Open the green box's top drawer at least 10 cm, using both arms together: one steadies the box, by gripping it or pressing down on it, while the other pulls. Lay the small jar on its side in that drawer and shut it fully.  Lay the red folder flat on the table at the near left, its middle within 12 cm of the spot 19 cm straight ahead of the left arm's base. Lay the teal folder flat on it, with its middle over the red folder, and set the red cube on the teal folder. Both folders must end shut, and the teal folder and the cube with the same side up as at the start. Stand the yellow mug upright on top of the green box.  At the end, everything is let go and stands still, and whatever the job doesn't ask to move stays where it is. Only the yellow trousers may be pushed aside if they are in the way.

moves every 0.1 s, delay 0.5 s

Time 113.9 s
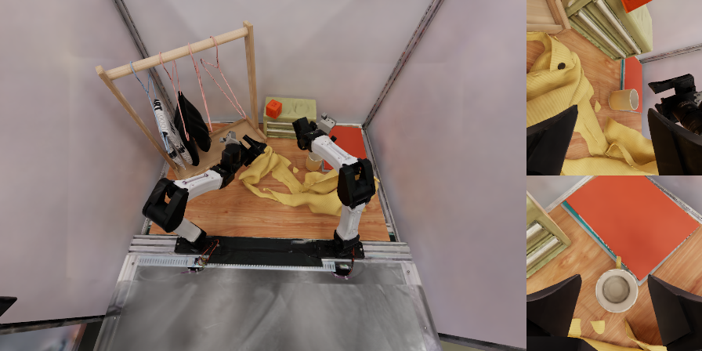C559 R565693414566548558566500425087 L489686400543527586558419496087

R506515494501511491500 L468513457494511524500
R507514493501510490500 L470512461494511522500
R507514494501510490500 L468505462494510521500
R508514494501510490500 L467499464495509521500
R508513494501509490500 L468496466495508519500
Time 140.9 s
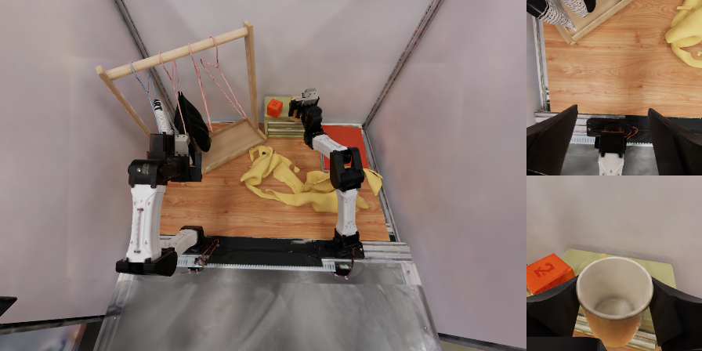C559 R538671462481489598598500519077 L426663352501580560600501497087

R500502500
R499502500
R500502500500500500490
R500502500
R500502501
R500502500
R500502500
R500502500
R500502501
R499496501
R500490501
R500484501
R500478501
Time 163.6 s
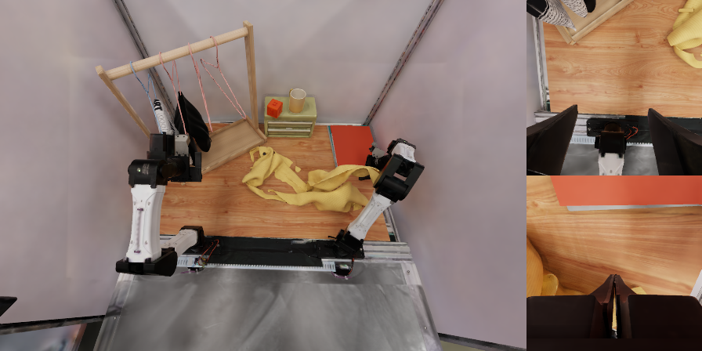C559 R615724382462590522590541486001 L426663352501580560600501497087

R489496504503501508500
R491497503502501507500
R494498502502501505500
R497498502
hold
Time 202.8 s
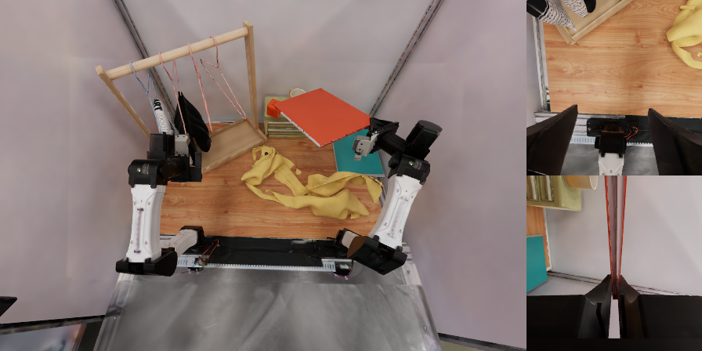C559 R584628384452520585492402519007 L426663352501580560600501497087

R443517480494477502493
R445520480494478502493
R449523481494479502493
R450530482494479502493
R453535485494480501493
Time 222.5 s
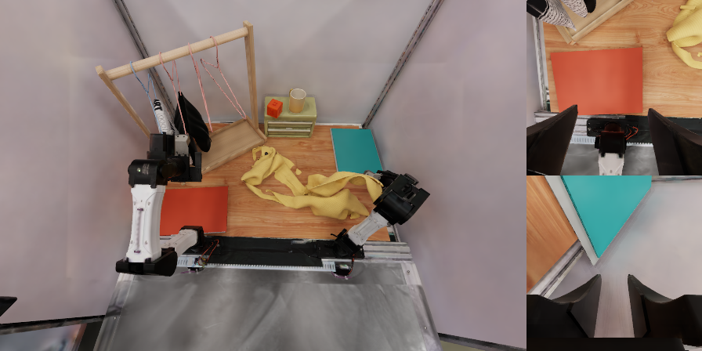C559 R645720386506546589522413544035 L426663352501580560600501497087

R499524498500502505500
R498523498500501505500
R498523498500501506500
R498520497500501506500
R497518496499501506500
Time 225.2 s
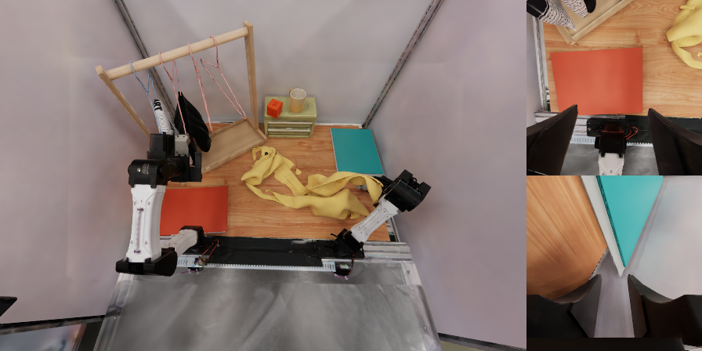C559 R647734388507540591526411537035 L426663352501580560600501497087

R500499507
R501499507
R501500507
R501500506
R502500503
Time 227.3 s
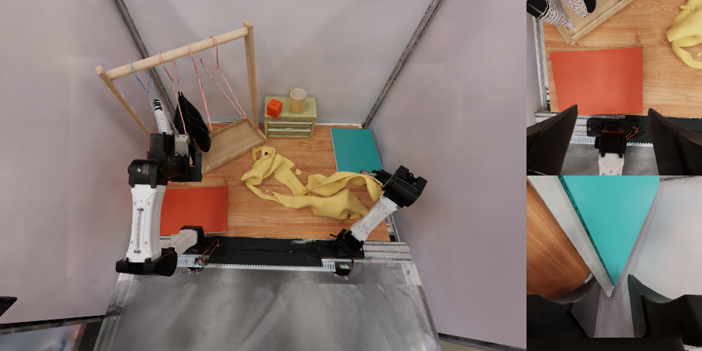C559 R648733397507539592525410537035 L426663352501580560600501497087

R499499502
R499499502
R499499502
R499499502
hold
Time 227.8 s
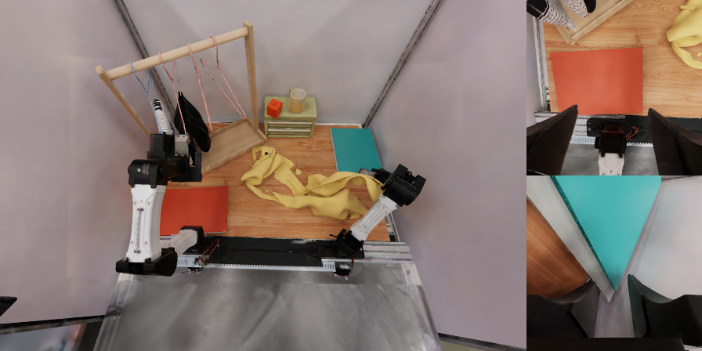C559 R648734399507540591526411537035 L426663352501580560600501497087

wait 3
R500502500502500499500
R500504499504499498500
R500504499504499498500
R499504498
R498506498
R497507499
R497507500
R497507502
R496507503
R496507504
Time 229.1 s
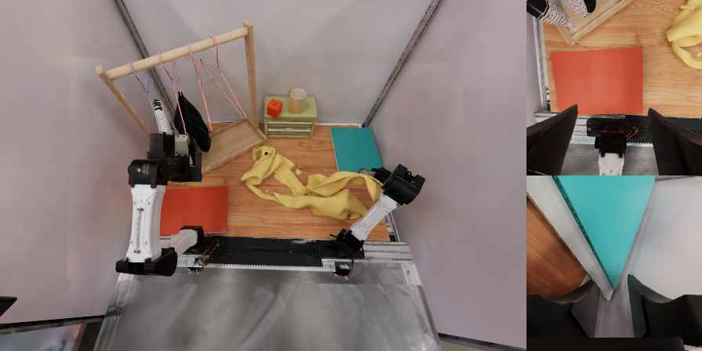C559 R649733400508536593523409533035 L426663352501580560600501497087

R496507502
R496507500
R496508498498500502500
R496507498498500502500
R496507498
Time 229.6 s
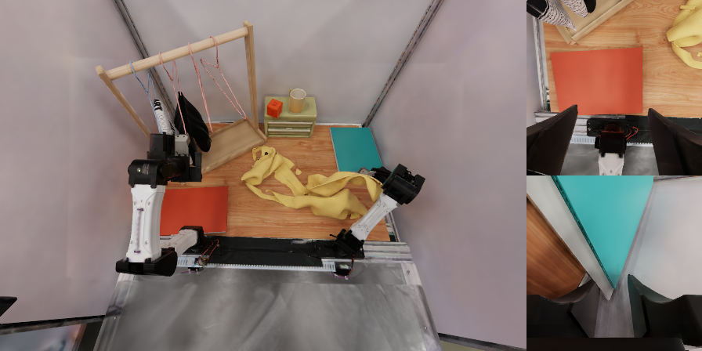C559 R649733401508535593522408533035 L426663352501580560600501497087

R496507498
R496507498
R496507498
R497507498
R496507498
R496507498
R496507498
R497507498
R497506498
R497506498
R497507499495500503500
R498508499492500504500
R498508499492500504500
R498506499493500503505
R498505498495500502505
R497504498496500501500
R497505498496500502500
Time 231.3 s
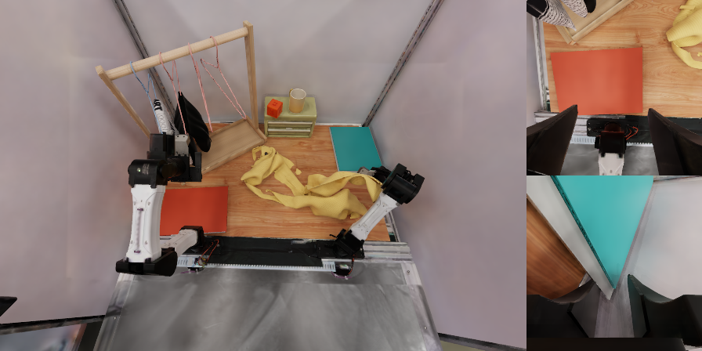C559 R649733402508535593523408533035 L426663352501580560600501497087

R497505497496500502500
R497505497496500502500
R497505497496500502500
R497505497496500502500
R497505497496500502500
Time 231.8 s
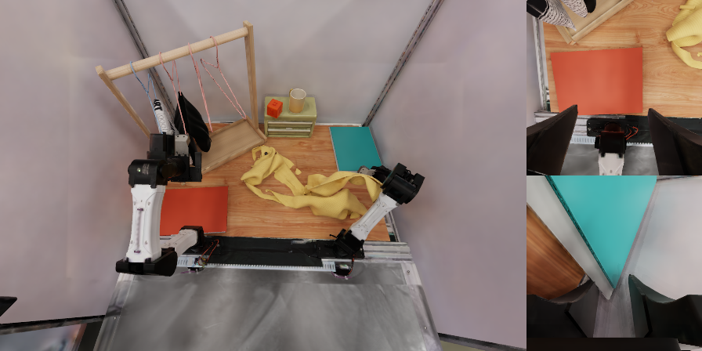C559 R650734403508537592524409535037 L426663352501580560600501497087

R497505497496500502500
R497505497496500502500
R497505497496500502500
R497506499496500502500
R497506501496500502500
R497507502496500502500
R497507504496499502500
R497507502496499502500
R497507501496499502500
R497508499496499502500
R497508499496499502500
R497507499497499502500
R498507499497499502500
R498507499497499502500
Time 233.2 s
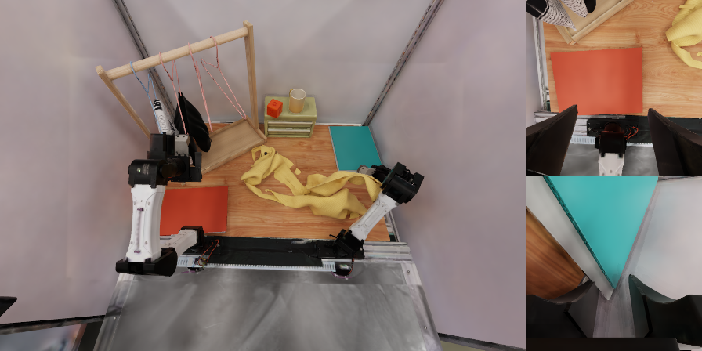C559 R649734404509538592524410535038 L426663352501580560600501497087

R497507499497499502500
R497508499496499502500
R497508499496499502500
R497508499496499502500
R498507499497499502500
R498507499497499502500
R497506499497499501500
R497506499497500501500
R498506498497500501500
R497503498497499500490
R496499498497498499490
R496494498498497497481
R497487498499497495489
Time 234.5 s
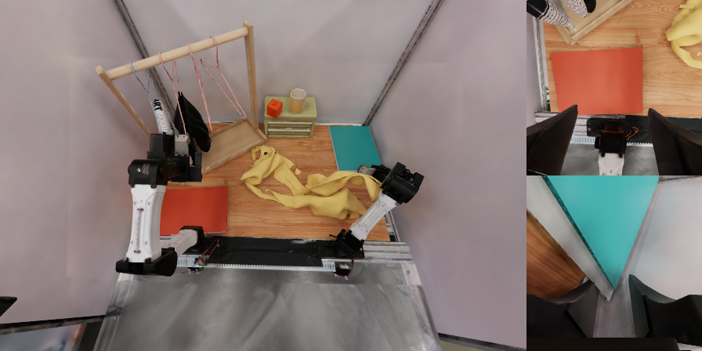C559 R649734404508539592524410536038 L426663352501580560600501497087

R497481499501496493485
R498474499503495491490
R498468500505495490487
R500461501507494489492
R502452502509494488486
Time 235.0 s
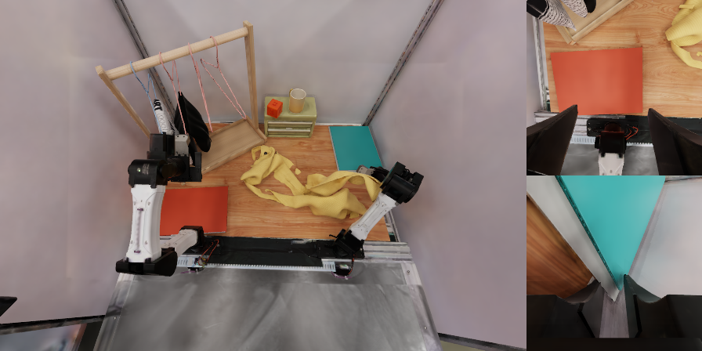C559 R648736404507542591525411539022 L426663352501580560600501497087

R502445502511493487486
R503435502513492488487
R504428502515492488490
R505422501517492488490
R505420499518492488490
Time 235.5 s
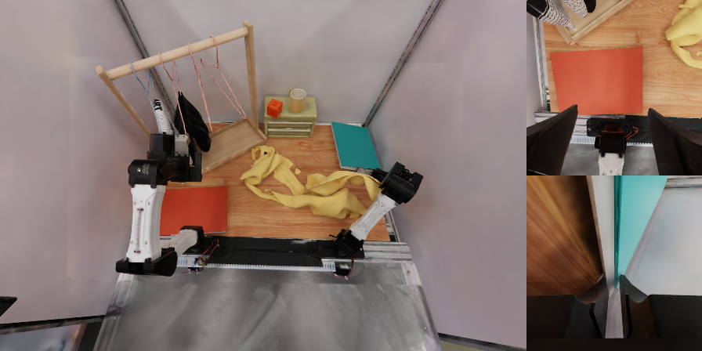C559 R646736402506544590520412542014 L426663352501580560600501497087

R506421496517493489489
R506422493517494490490
R507420489516496490491
R507418485517497491492
R507415480516498492493
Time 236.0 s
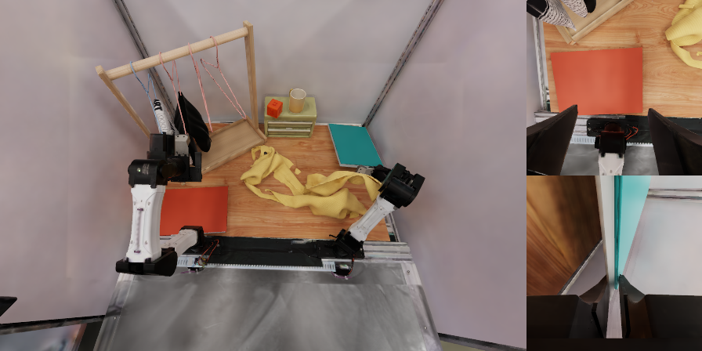C559 R645725403503539592513409538011 L426663352501580560600501497087

R508427484515499493494
R508416485518499491494
R507423491518498489494
R506411489518498489494
R507418491517499488494
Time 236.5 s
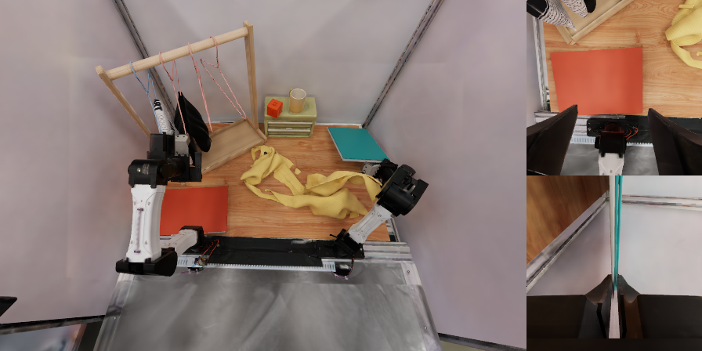C559 R644710400500531595508405531007 L426663352501580560600501497087

R507426493516499488494
R507414492517499487494
R508422493516499488494
R509423494516499487494
R510425497517499486494
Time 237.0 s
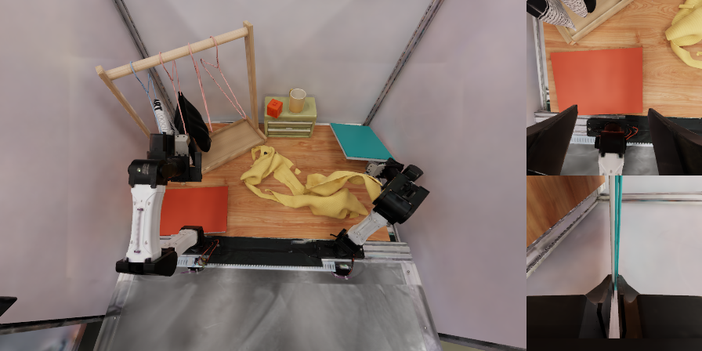C559 R644701396499528596512405528007 L426663352501580560600501497087

R509409498516500486494
R509412497516500486494
R510411497517500485494
R510420497517500484494
R507411495515500486494
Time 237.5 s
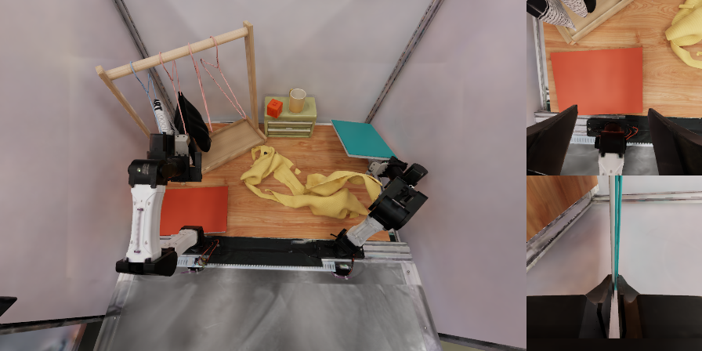C559 R643695394499527596513405527007 L426663352501580560600501497087

R507416495515500486494
R508414495516500485494
R508421495517500484494
R506409494516500486494
R506414494515500486494
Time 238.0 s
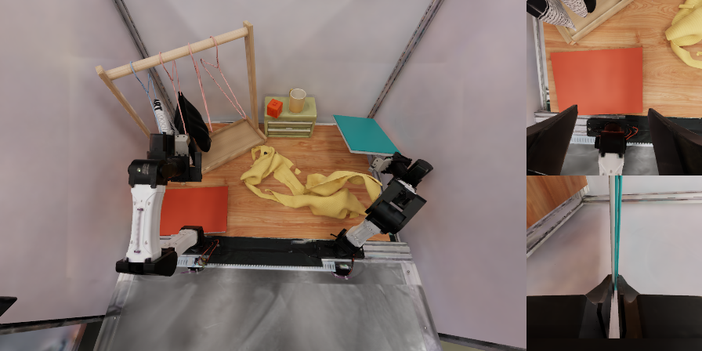C559 R643688394499526597513404526007 L426663352501580560600501497087

R506413494516500485494
R505420493517500484494
R503409492515500485494
R504414492515500486494
R505413493516500485494
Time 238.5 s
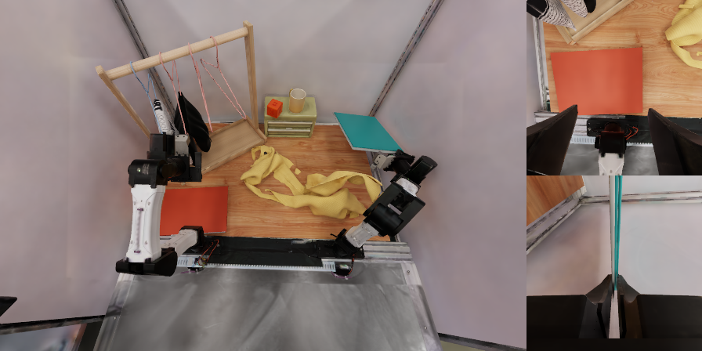C559 R643682394499526596514405526007 L426663352501580560600501497087

R503421492517500484494
R502409490515501486494
R502413490515501486494
R503412491516501485494
R502421490517501484494
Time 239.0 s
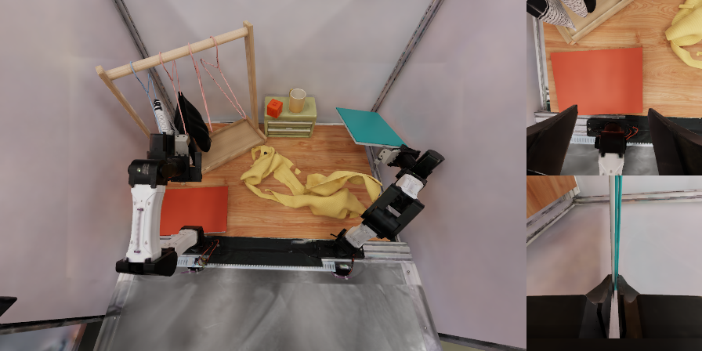C559 R643674395499526597514404526007 L426663352501580560600501497087

R500410489515501485494
R501413489515501486494
R501413490515501485494
R501423489516501484494
R500436488514501486494
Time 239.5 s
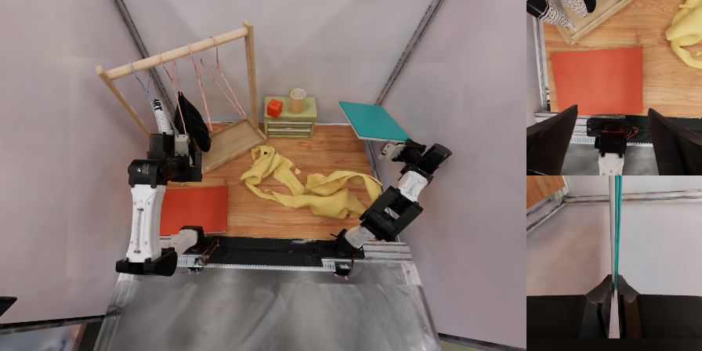C559 R643666395499524597513404524007 L426663352501580560600501497087

R501438489514501486494
R502436490515501485494
R501437491515501485494
R500445493514500487494
R499461497511499489494
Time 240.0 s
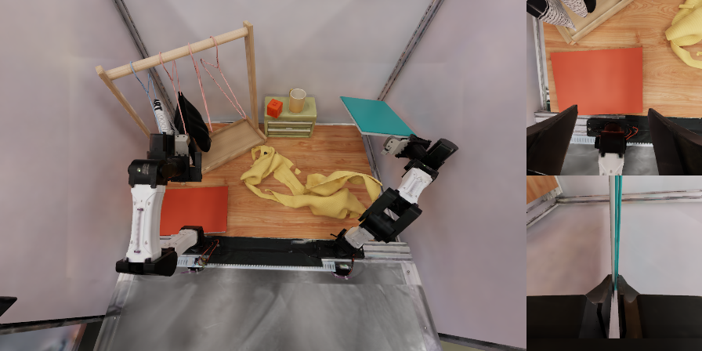C559 R643659395499524597514404524007 L426663352501580560600501497087

R500479501507498493494
R503495503503499496494
R505502503
R506504503
R505507502
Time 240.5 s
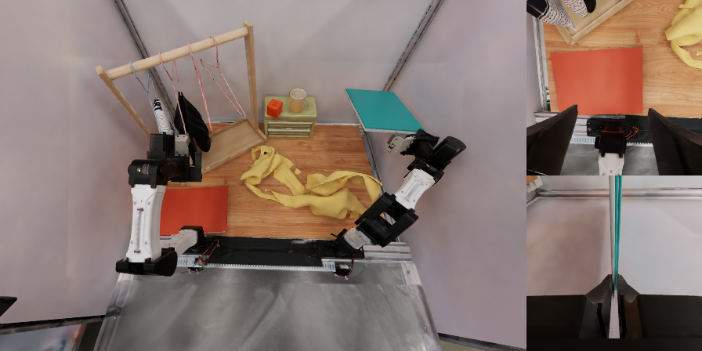C559 R643647392503516599506401516007 L426663352501580560600501497087

R505508502
R504507501
R503505500
R502503500
R502502499
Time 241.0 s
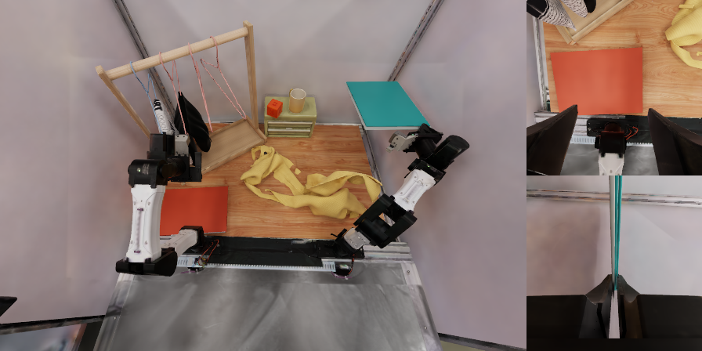C559 R642642392501510599500400510007 L426663352501580560600501497087

R501502499
R501502500
R500502500
hold
R500502500
R499502500
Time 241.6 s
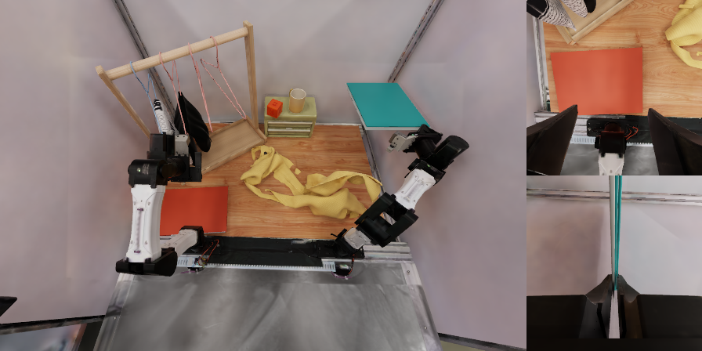C559 R643643392501511599501401511007 L426663352501580560600501497087

R499502500
R499502500
R499502500
R479489496499498503494
R459476492498496505494
R447469489498493505494
R440460488500491503494
R442459487501490502494
R459474491500492503494
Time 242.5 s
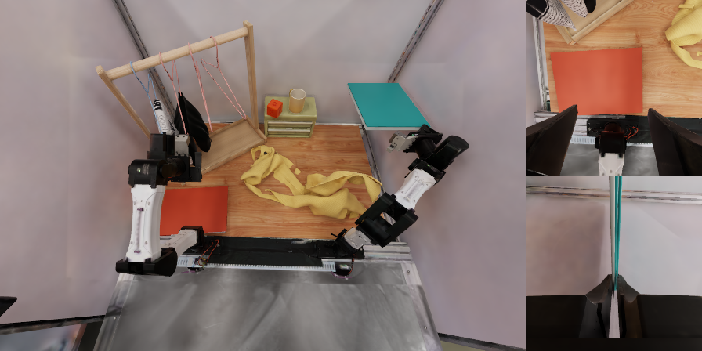C559 R644643392502511599500401511007 L426663352501580560600501497087

R459487493498490505494
R456493494497488505494
R448492493496485505494
R452487492498486503494
R450483490500484501494
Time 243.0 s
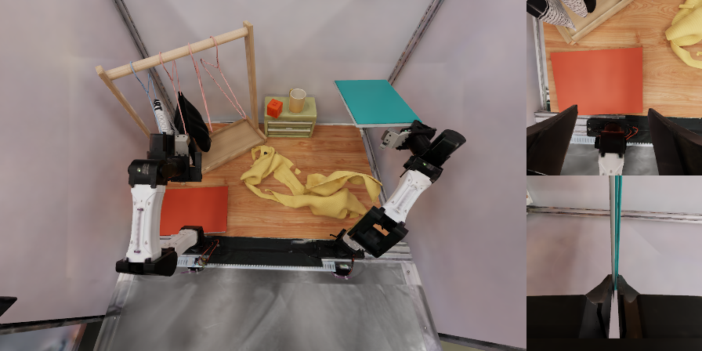C559 R628634389496513599501401513007 L426663352501580560600501497087

R448485489500483500494
R443489489499481500494
R451490491499483500494
R450491489500482500494
R449492488500481500494
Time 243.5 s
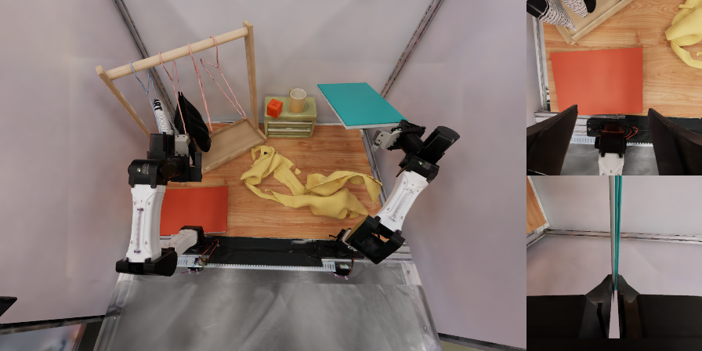C559 R616633388484517597505402518007 L426663352501580560600501497087

R443494487499479499494
R452494489499482500494
R452494487500482500494
R451496485500481500494
R445499484499479500494
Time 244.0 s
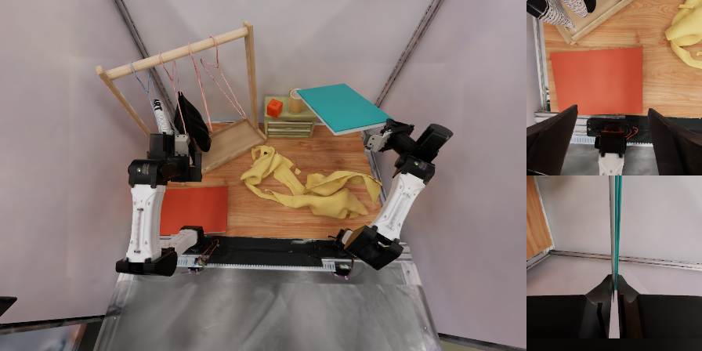C559 R601630386469519593501402520007 L426663352501580560600501497087

R439500482499476500494
R439499481499476500494
R440499481499476500494
R441499480499477500494
R442501480499477501494
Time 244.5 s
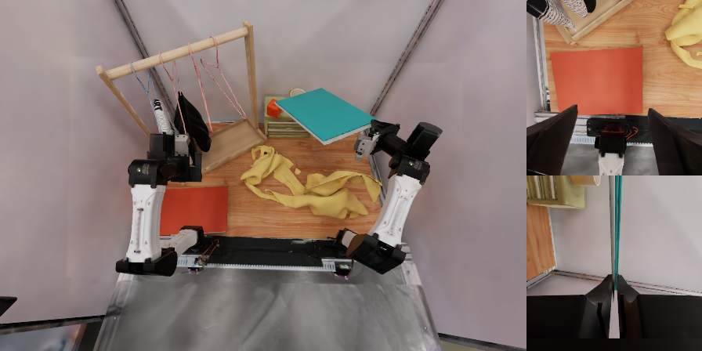C559 R586630385453521586496402522007 L426663352501580560600501497087

R443503479499477501494
R445507480499478501494
R447512481499478501494
R449518482498479501494
R464515487498485501494
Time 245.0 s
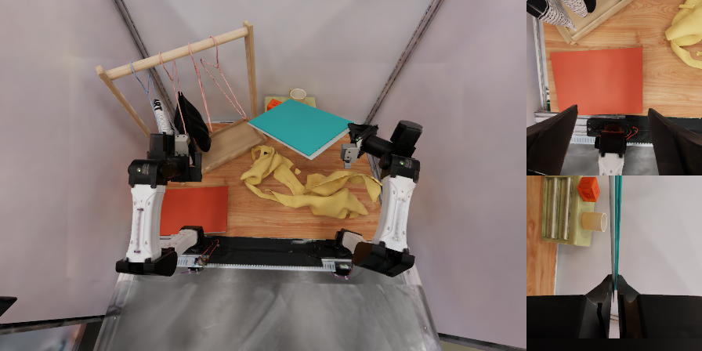C559 R566632382434524571488403522007 L426663352501580560600501497087

R466515489500486501494
R465516490501486501494
R459522489501484500494
R466518490501486501494
R468517491502487501494
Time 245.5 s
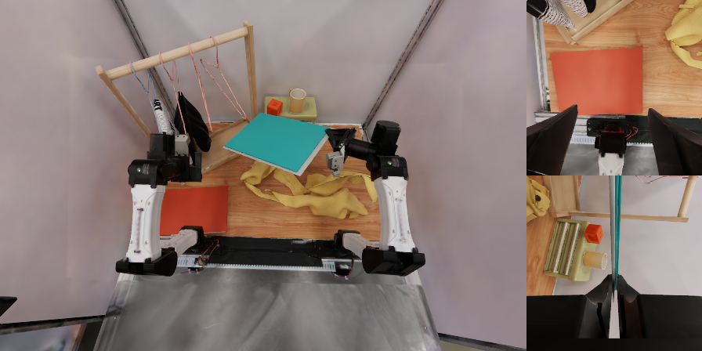C559 R547636377419526553482404520007 L426663352501580560600501497087

R468519494503487501494
R461525493503485501494
R466521493502487501494
R468522496502488501494
R468522498503488502494
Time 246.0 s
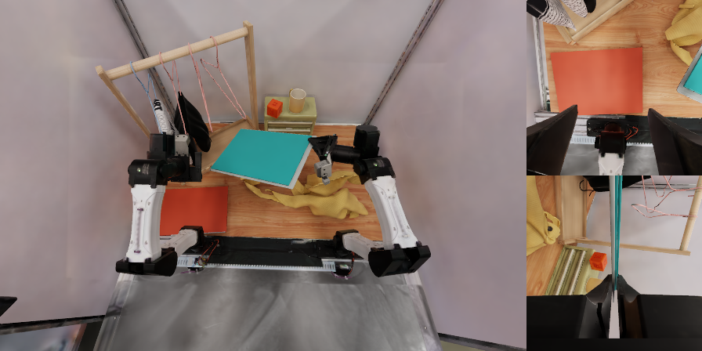C559 R534643373412527539478404517007 L426663352501580560600501497087

R463527497503486502494
R468524496502488502494
R469523497502489502494
R469521497503489503494
R464526497504487504494
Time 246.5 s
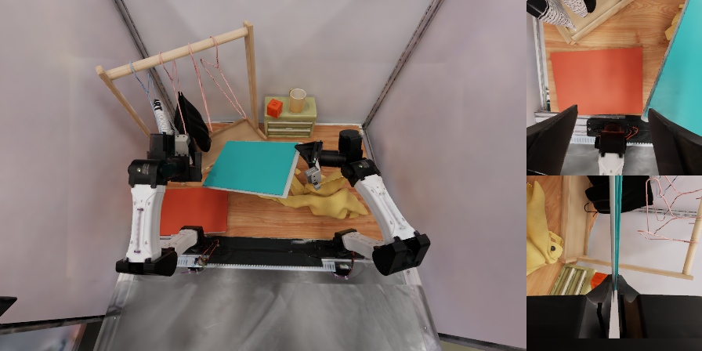C559 R523651372408527528476404513007 L426663352501580560600501497087

R470524497502489503494
R470525496502489503494
R469520495503488504494
R463523494504487505494
R470520493502489504494
